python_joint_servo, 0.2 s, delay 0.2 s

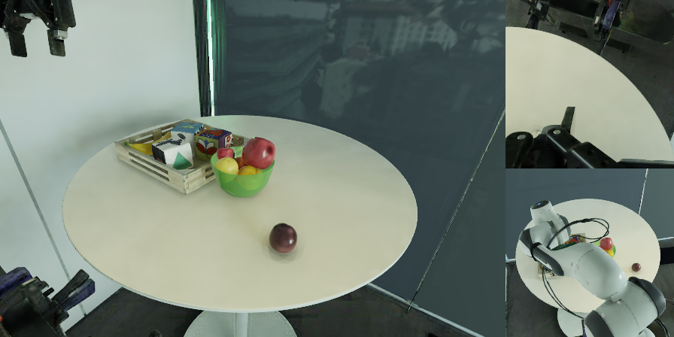R joints 9 -17 16 -125 2 95 9, 366 170 313, -21 -14 -97, -28 96 -8, 88. Camera 156 -412 387, 73 48 -49, 56 -83 3
arm.servo_j([0.157, -0.292, 0.271, -2.185, 0.028, 1.654, 0.151])
arm.gripper.move(0.088)

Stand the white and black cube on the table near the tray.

arm.servo_j([0.108, -0.156, 0.253, -2.153, 0.001, 1.819, 0.255])
